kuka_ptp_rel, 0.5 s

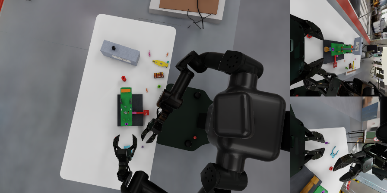R joints -29 -21 73 -106 -29 33 -3, 324 220 47, 31 81 -50, 94 -33 3, 24. L joints -16 52 -20 -101 17 23 -64, 451 198 108, 18 -74 -65, -97 -24 1, 80. Camera 368 57 1193, 2 -11 -99, -98 -22 1

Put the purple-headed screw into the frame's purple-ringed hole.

R: PTP_REL {A1 -0.20, A2 2.21, A3 0.18, A4 2.15, A5 -0.45, A6 -0.27, A7 0.89}
R: GRIP(22.7)
L: GRIP(80.2)
